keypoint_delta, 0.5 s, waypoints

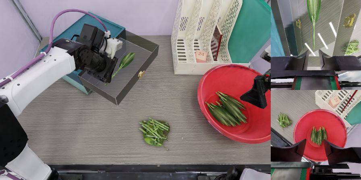R 371 491 280, -47 68 56, 77 2 63, 71. L -129 565 390, 27 87 41, 84 -1 -54, 34. Camera 707, -1 86 50, 100 2 0

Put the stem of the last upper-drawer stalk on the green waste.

R500500500496500497503500503 L504527511501501497502501498
